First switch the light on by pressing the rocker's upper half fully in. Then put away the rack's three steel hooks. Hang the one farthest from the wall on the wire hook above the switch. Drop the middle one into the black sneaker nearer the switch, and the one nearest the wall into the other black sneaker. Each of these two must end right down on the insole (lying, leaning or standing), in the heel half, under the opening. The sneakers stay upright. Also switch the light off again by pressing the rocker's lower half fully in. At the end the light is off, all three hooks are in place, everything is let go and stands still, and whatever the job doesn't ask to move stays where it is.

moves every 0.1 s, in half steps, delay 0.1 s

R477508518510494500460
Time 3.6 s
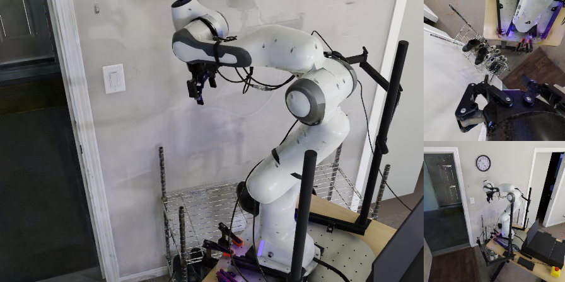C537 R498737618520598507455515412087e570674532

R453514536517488500460
R433522551526484498460
R448522540519486496460
R447526541522486496460
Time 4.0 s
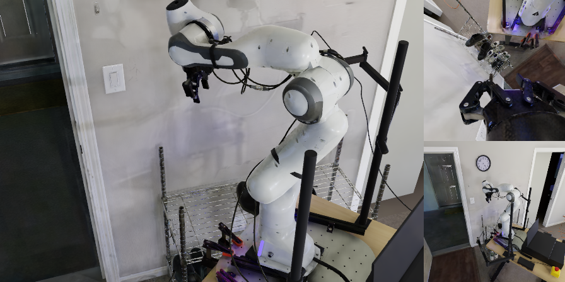C537 R491738623519597515460521411061e568673533

R443524548524486497460
R434524554528484498460
R451520539521488498461
R448522540523488499471
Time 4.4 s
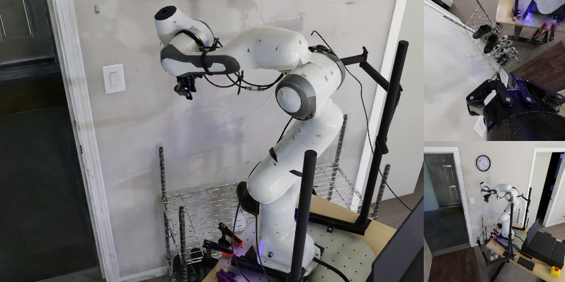C537 R482741630518595527467532411024e564672536

R442522545526486498480
R433524551530484499489
R451522536523488499500
R447524538523488499500
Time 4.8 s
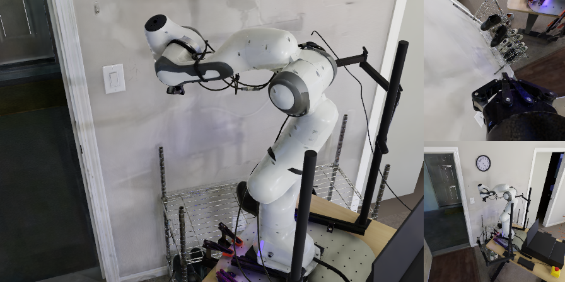C537 R472744637515590541475543414000e558671539

R442524545524486500500
R434524554527484499500
R451522539520488499500
R448524540520488499500
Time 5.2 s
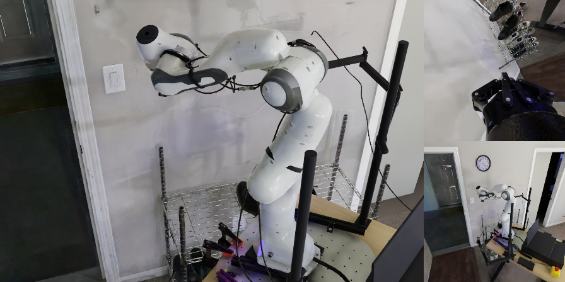C537 R465746643512585551481552417000e554671542

R441520547524486500500
R432520555529484501500
R448516544522488500500
R445520547520488499500
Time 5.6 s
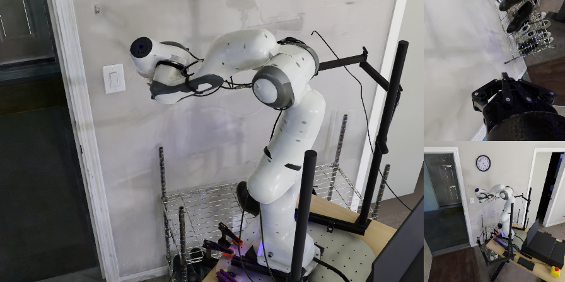C537 R456749649507579561487561422000e549671546

R438516554524488500500
R428516562529484501500
R443514548522490500500
R439518550520488499500
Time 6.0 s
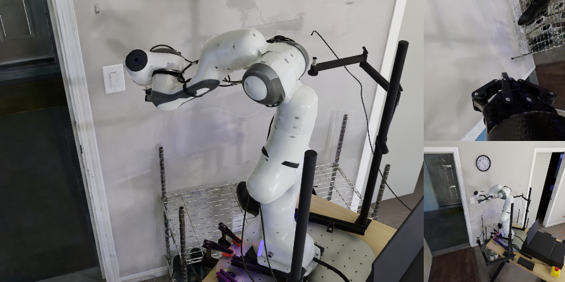C537 R448752656503571570493570429000e543671550

R432516555522486500500
R422516563526484501500
R440516548520488502500
R436520550520488502500
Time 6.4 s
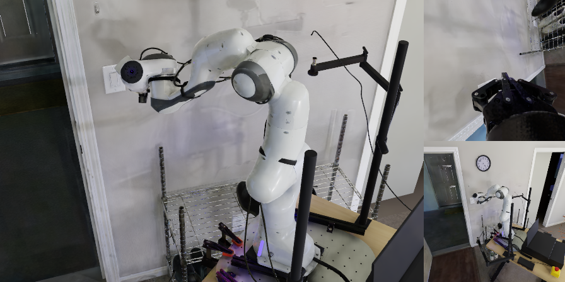C537 R439754663498563578499578437000e536673556

R429518553523486502500
R419518561526482501500
R437516549518488503500
R433520551519486504500
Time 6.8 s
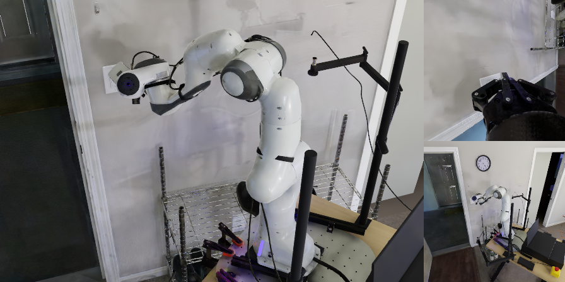C537 R430757669492553584503585447000e529676562

R428518555522484503500
R425520560525484503500
R439520550518488503500
R442520545516488501500
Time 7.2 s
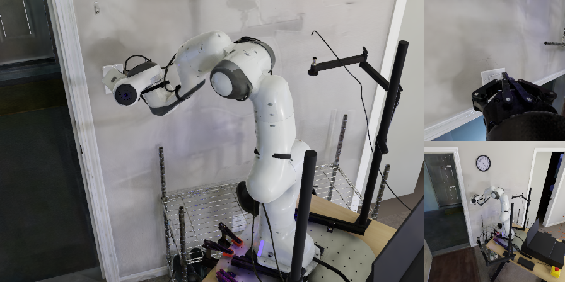C537 R420760676485542589507591458000e521680568

R448514540515488503500
R453510536515490503500
R458510532513490502500
R465508527510492502500
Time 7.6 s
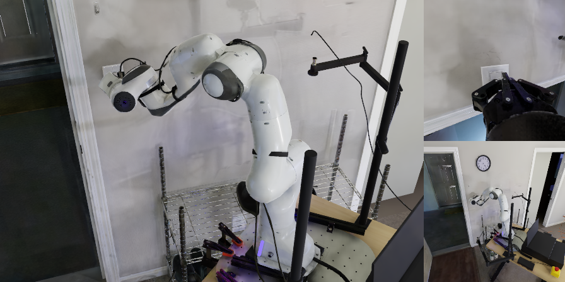C537 R414762681480536591509593465000e517684572

R468508522509494501500
R472506519506494502500
R474506516506494502500
R474504516508494503500
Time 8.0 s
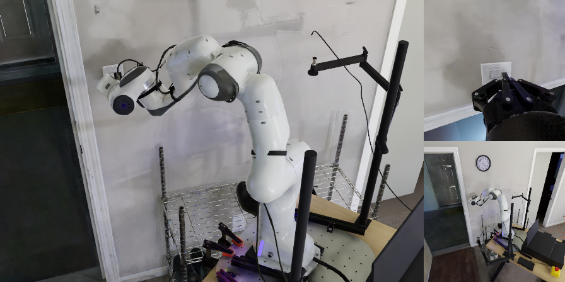C537 R411763684478533592510594469000e514686574

R477506516509494501500
R482506512506496502500
R487504508
R491502506
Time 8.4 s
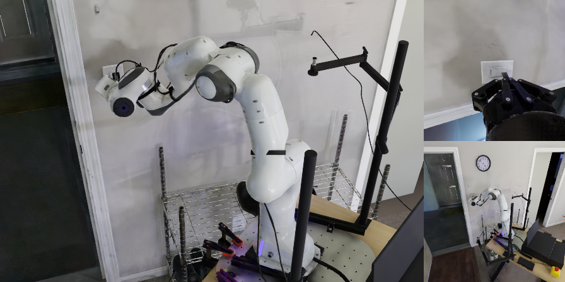C537 R409763685476530592510595471000e513687575

R492500504
R493500503
R495502504
R496502502
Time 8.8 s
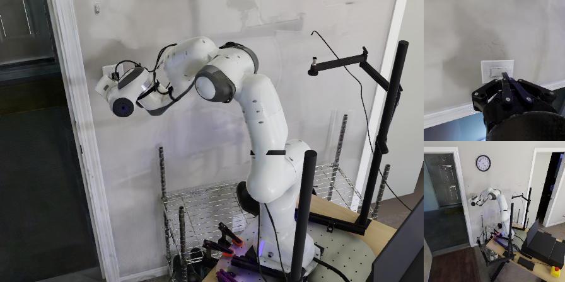C537 R408763685476530592510595472000e512688575

R496502502
hold
hold
hold
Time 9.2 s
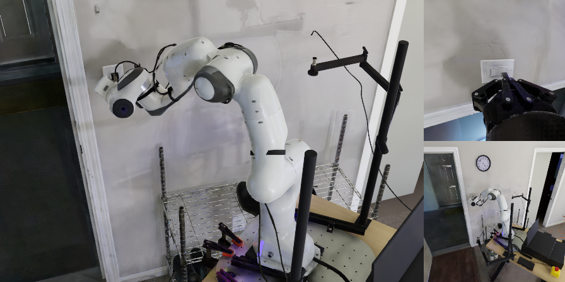C537 R408764686475529592510596472000e511688576

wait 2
R501498506
R498496510
R496496512
R495496514
R494498515
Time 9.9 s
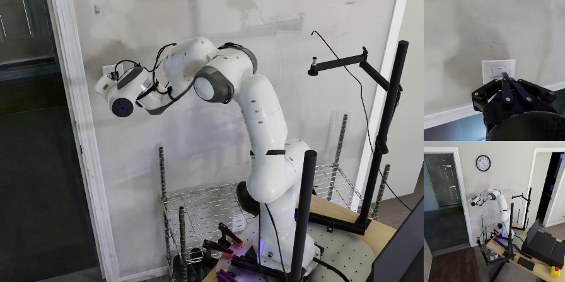C537 R408763687476528593509596473000e511688576

R494498515
R494498515
R495498518
R496500517
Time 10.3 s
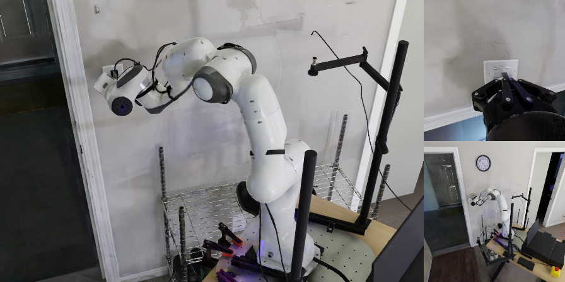C537 R407761689476527593508596474000e510689577

R495500518
R495502518496498495500
R496502517496498495500
R497504518496498495500
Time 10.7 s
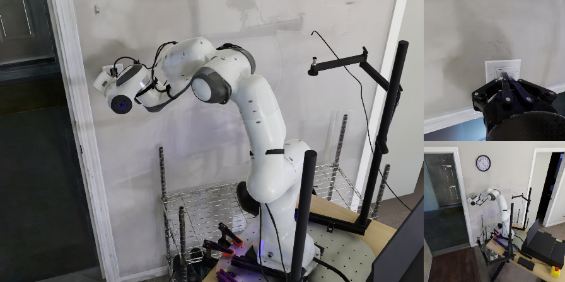C537 R406761691475527593508596474000e510690578

R496504519496498495500
R497504515496498495500
R496506517496500495500
R495506518496500495500
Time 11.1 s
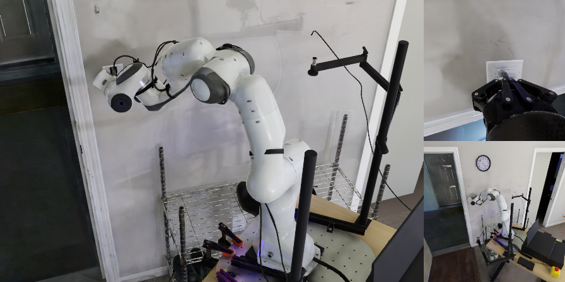C537 R405760693475527593508596474000e509691579

R495506521495500497500
R496506524493500495500
R496506527493500495500
R496506531495500497500
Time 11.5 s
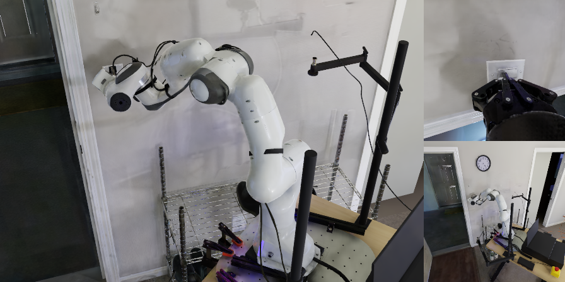C537 R404761694475527593508596474000e509692579

R495506535
R500500500500500500500
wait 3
R508504479
R516506455
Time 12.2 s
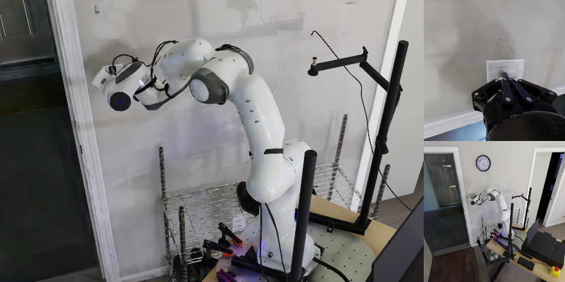C537 R404761694475527593508596474000e509692579

R529530440491502496524
R543550430482504490524
R548542441482504490521
R554550447476506488512
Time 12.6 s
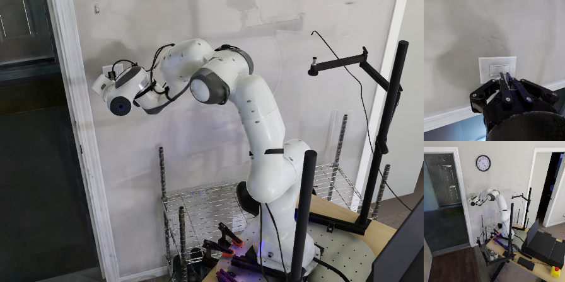C537 R404766689474531592509595470015e509691578

R555560448470504484500
R555568448466504482500
R556576447463502479500
R556580447462502481500
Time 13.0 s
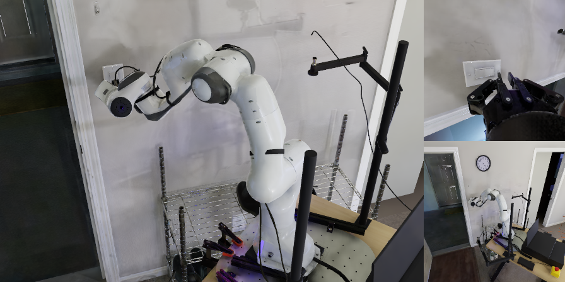C537 R410777683480545587514589457023e510690578

R555576448462500481500
R553578449462500481500
R553578449462500481500
R550578449462500481500
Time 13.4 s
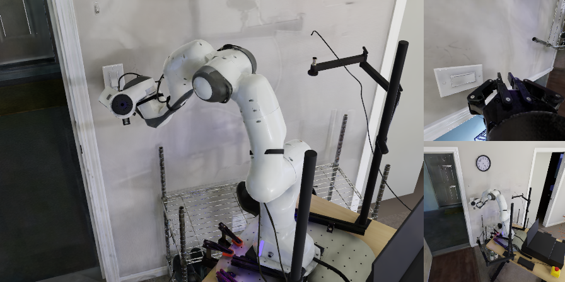C537 R415788678485559579520580444023e511690579

R547582450462500481500
R544584450461500483500
R540584452461498483500
R540586452460498484500
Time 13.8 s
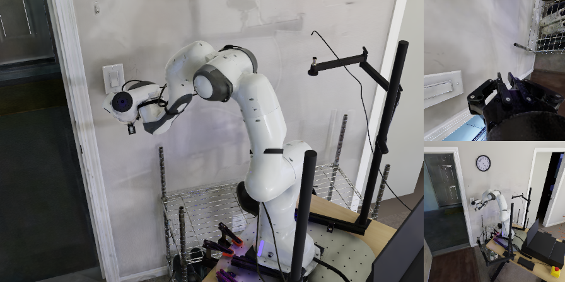C537 R421800672492573568525568431023e511691581

R540586452460498484500
R539584454463500484500
R538584456463500484500
R539586454463500484500
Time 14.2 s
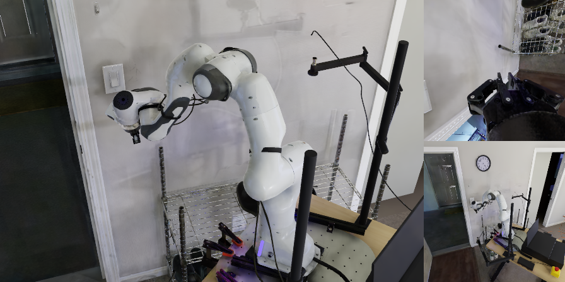C537 R426814667498584554529552420023e511694585

R538582456464500485500
R537582460466500486500
R535584463466500486500
R532582464468500487500
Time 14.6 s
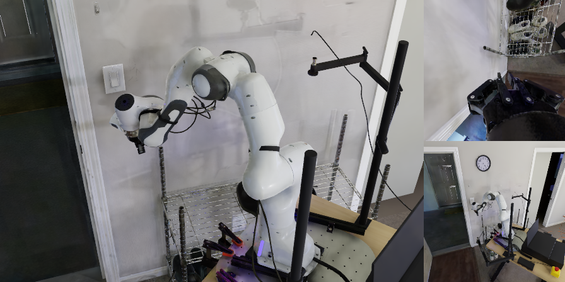C537 R432828660505592538531535412023e510698590

R527584468469500488500
R523586470470500491500
R522586472470500491500
R521586473470500494500
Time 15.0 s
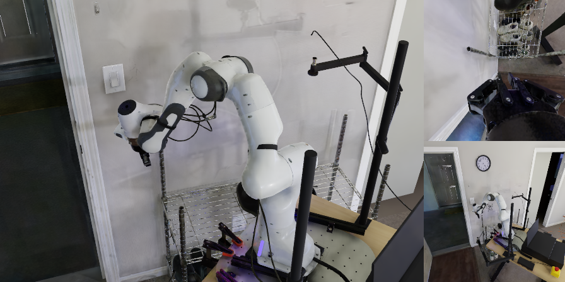C537 R437842656510596526532522408023e509704595

R518586474470500494500
R518588474472500495500
R516588477473500496500
R516590477475500497500
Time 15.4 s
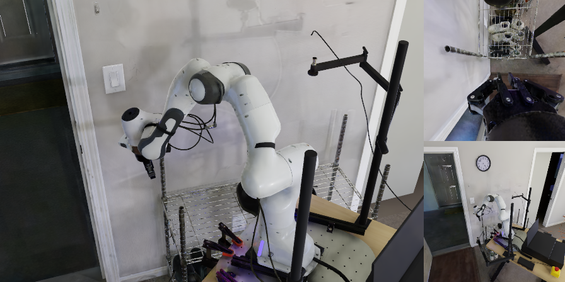C537 R440854653513598516532512406023e508711600

R515590479477500498500
R506562485480500501500
R503564485482500502500
R502566487482500505500
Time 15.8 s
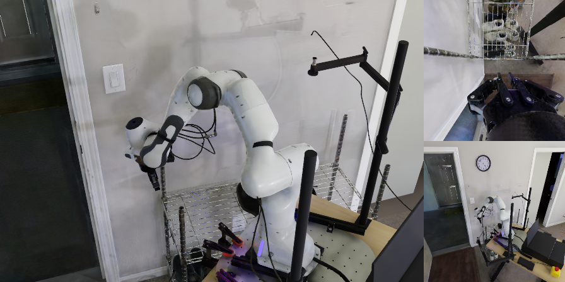C537 R444867650515598508531503405023e507720605

R506578485481502504500
R501564488484502506500
R500570490484500509500
R497574491484500509500
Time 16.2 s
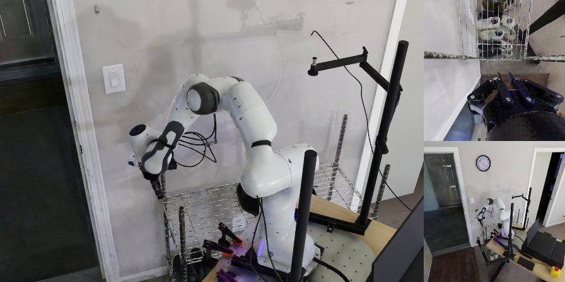C537 R446878649516599503531498405023e506728608

R500584490484500509500
R496568492486502510500
R497572493486502510500
R499576494488502511500
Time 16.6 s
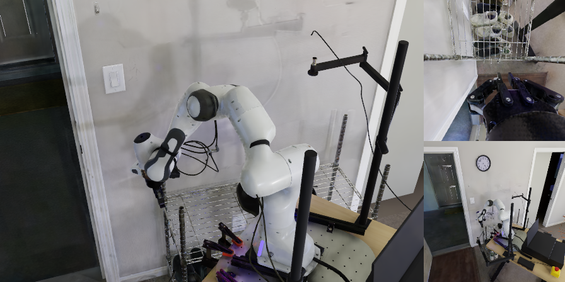C537 R448890647514599498530493405023e506737611

R500584493486502510500
R496568495489500509500
R498574496488500511500
R498578496488502511500
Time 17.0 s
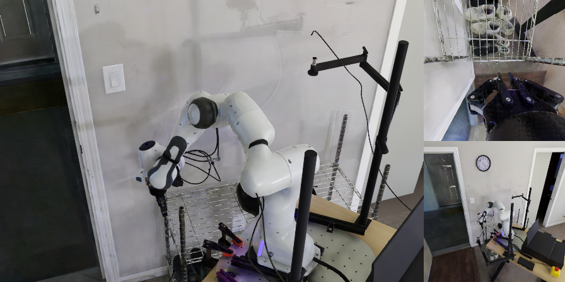C537 R450902646512599493530490405023e507748613

R498584496488502511500
R497570498489502509500
R495564497490502510500
R491554499490502510500
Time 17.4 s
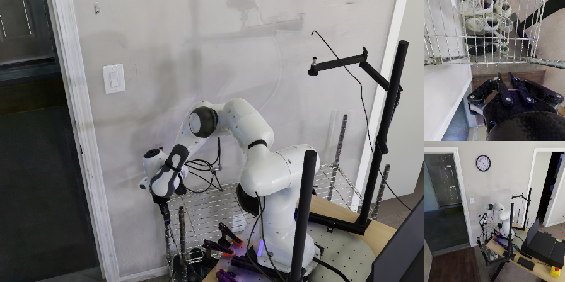C537 R453912645511599490529487405023e508757614

R490546498490502510500
R490540498490500510500
R490534498492500509500
R490526498492502509500
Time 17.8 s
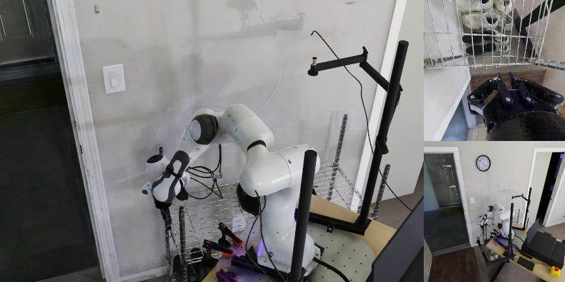C537 R453920644510599488529485405023e509764614

R490522498492502509500
R491518499493502507500
R491516499493500507500
R492516497493500507500
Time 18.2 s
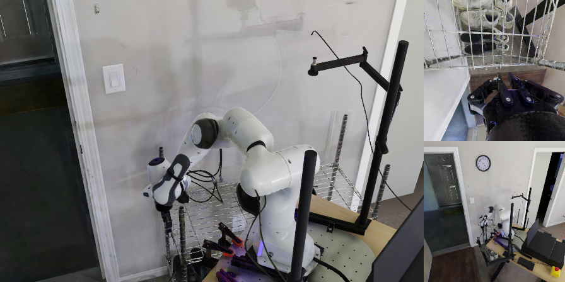C537 R453924644508599487529485405023e510769613

R492512497493500507500
R492506497493500507500e498508496
R492500497494502505500e495502497
R491496499494500505500
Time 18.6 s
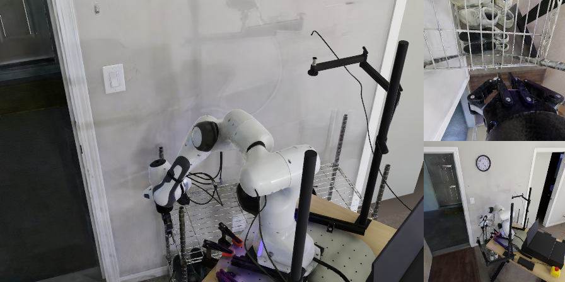C537 R453926644507599485528483406023e510771613

R492496502
R493496500
R494498501
hold
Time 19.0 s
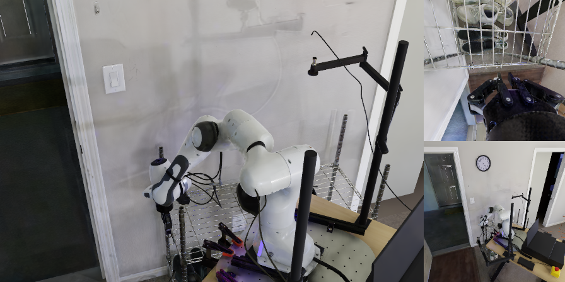C537 R453926644505598483529482406023e510771613

hold
hold
hold
hold
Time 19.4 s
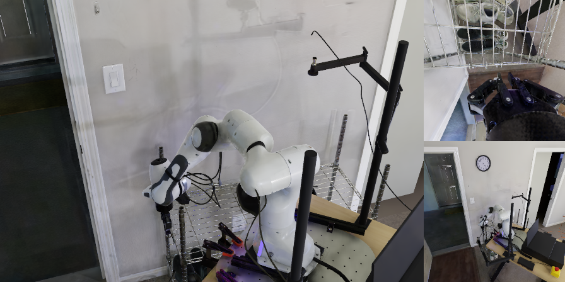C537 R452926644505598483529482406023e510772613

hold
R504516501
R506530502
R506534502
R506538502
R503536502
R502532504
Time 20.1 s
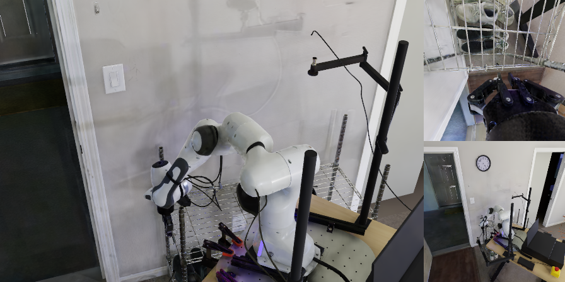C537 R454930644505598483529482406023e510775612

R502528504e491530482
R501520503e487522484
R502518504
R502516504
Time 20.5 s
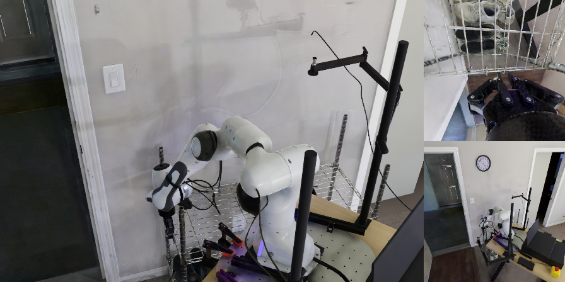C537 R454933644505598483529482406023e509779610

R507514505
R511512505
R509510504
R505506503
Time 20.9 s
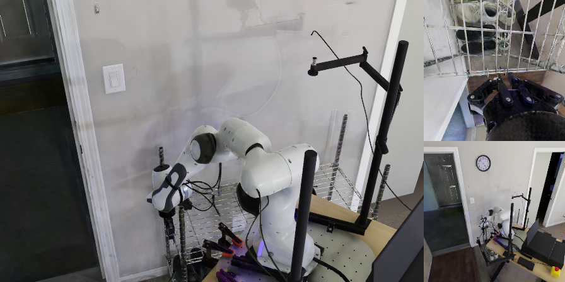C537 R455935645506598483530482406023e509780609

R502504501
R503504499
R503504499
R504504498
R503504499
R503502499
R503502499
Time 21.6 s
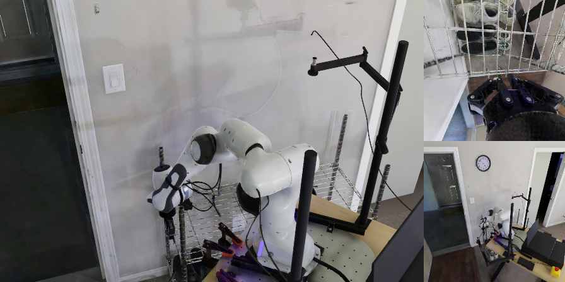C537 R455935645505598484529483406023e509781609

hold
hold
hold
hold
hold
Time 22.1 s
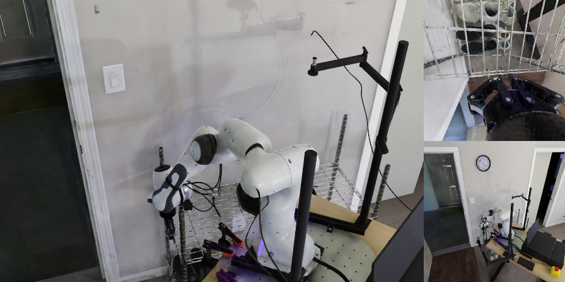C537 R455936645505598483529482406023e509781609

hold
hold
hold
R503500499501500498476
R503500499501500498476
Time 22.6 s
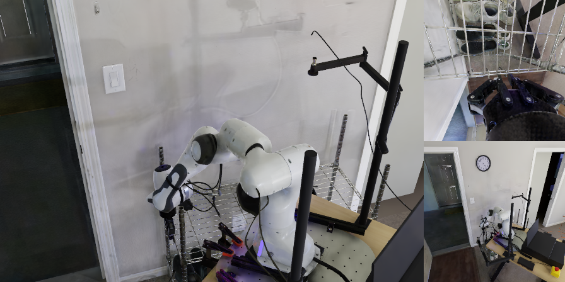C537 R455936645505598483529482406022e509781609

R503500499501500498479
R503500499501500498488
R503498499501500498494
R503498499501500498494
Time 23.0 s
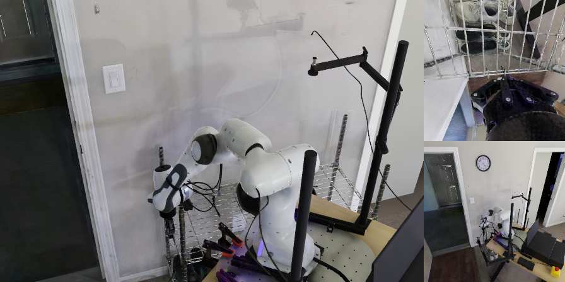C537 R455936645505598483529482406006e509781609

R503498499501500498494
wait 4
R500488500
R498476499
R490444498
R481414496
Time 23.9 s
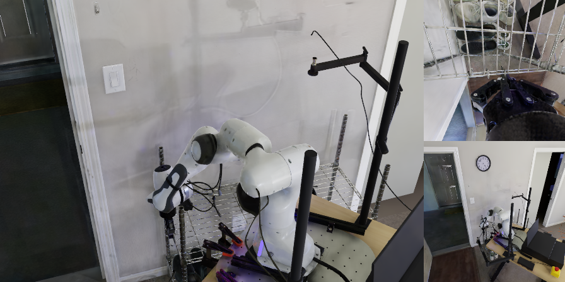C537 R455935645505598483529482406006e508778609

R467376499511500491494
R458350498523500484494e427338483
R450332495533500477494
R446324490539498471494
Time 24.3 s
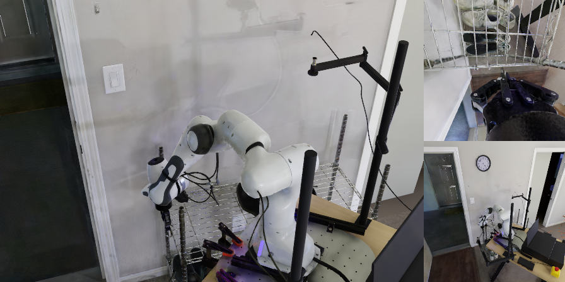C537 R451922647510599489528487405005e504768609

R463366484528500481494
R468368483528500478494
R475366487529502476494
R470354494534502475494
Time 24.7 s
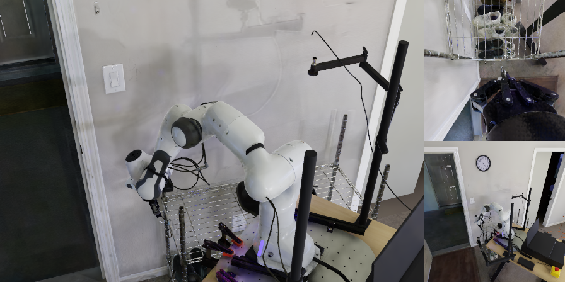C537 R444902648522597507528501404005e491749600

R457340492539500476494
R450332487541500480494
R451332486543500484494
R456338486542502488494
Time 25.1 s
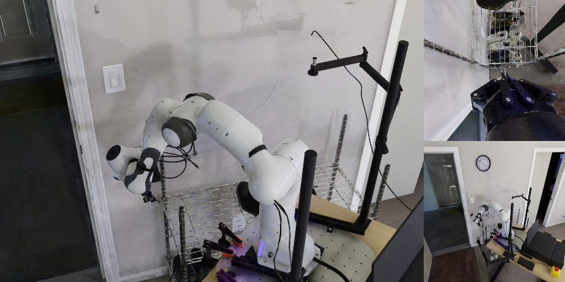C537 R438881650534590527529517406005e484736588

R460342487545502492494
R464346489544502496494
R464348489545502502494
R464350489544502506494
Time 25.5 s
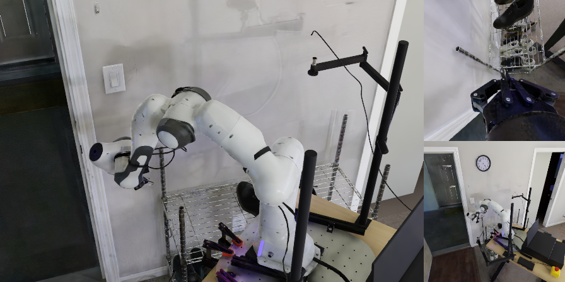C537 R432857653538579548529539413005e481725575

R465352488545502512494
R466354486546500515494
R466354486545500516494
R467356484545500516494
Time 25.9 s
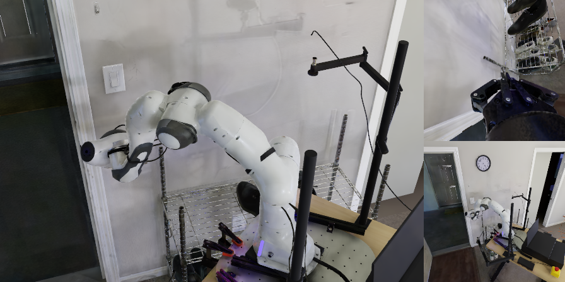C537 R427835656535565567526562426005e481716564

R465356483545500516494
R464358485546498518494
R461358485546496518494
R463360487545492516494
